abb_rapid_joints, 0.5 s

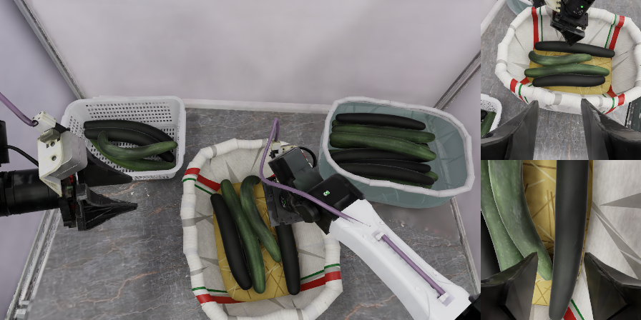R joints 34 102 93 -55 6 20, 335 -83 168, 41 16 -90, 24 -97 -7, 49. L joints 6 88 119 -89 68 56, 280 191 414, 30 -90 -31, -95 -32 2, 44. Camera 70 20 888, 49 -1 -87, 0 -100 1
T_ROB_R: MoveAbsJ [33.6,102.2,92.7,-55.1,5.9,20.0], vmax, fine, tool0;
T_ROB_R: g_MoveTo 48.6;
T_ROB_L: MoveAbsJ [6.4,88.4,118.6,-89.1,67.9,56.5], vmax, fine, tool0;
T_ROB_L: g_MoveTo 43.8;

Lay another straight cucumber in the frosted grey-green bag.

T_ROB_R: MoveAbsJ [33.7,100.7,90.1,-53.8,6.7,22.3], vmax, fine, tool0;
T_ROB_R: g_MoveTo 49.2;
